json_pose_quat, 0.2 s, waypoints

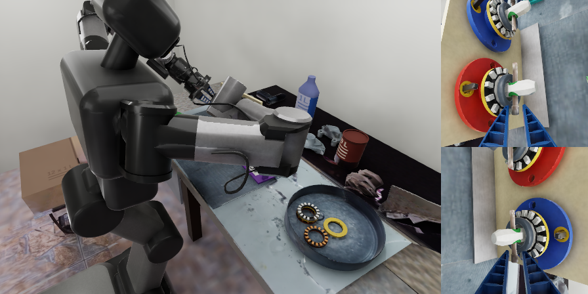R 431 32 115, 60 45 -66, 70 10 70, 16. L 406 208 115, 52 -58 -62, -82 -13 -56, 16. Camera -111 -650 659, 42 67 -62, 84 -54 0
{"right": {"position": [0.431, 0.032, 0.115], "rotation": [0.115, 0.543, 0.732, 0.395], "gripper": 0.016}, "left": {"position": [0.406, 0.208, 0.115], "rotation": [0.009, 0.613, -0.661, 0.433], "gripper": 0.016}}

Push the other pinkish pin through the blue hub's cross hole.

{"right": {"gripper": 0.022}}
